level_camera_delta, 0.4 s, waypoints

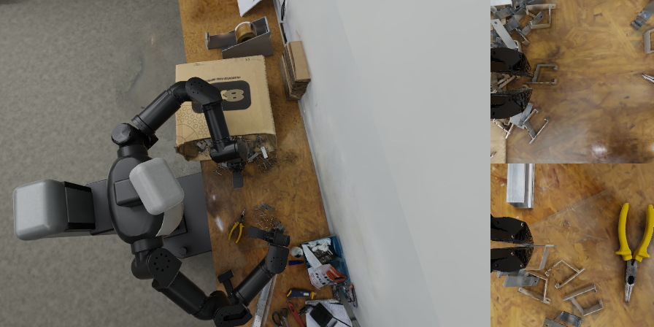R 129 1322 -49, 0 100 0, 26 0 97, 2. L -48 1297 294, 0 100 0, -99 0 -11, 17. Camera 1377, 0 97 24, 100 0 0

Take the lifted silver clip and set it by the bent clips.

R501535500500500500498 L500548499503500500499
